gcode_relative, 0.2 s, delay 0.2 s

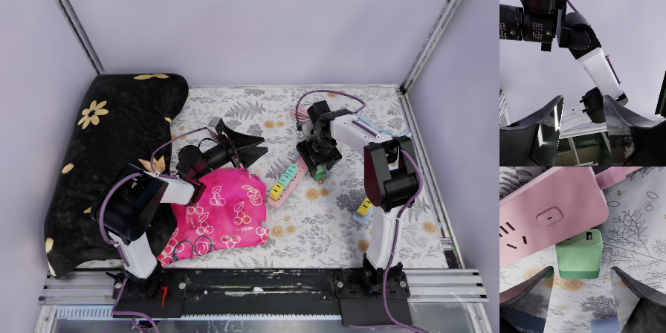R 361 -200 38, 13 6 -99, 44 -90 0, 58. L 314 -2 251, 45 -87 19, 5 24 97, 43. Camera -178 19 964, 51 1 -86, 0 -100 -1

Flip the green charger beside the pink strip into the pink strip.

T1 G91 G1 X-0.7 Y-0.2 Z0.2 A0.0 B0.0 C0.0 S58.5
T2 G91 G1 X0.0 Y0.0 Z0.0 A0.0 B0.0 C0.0 S44.2
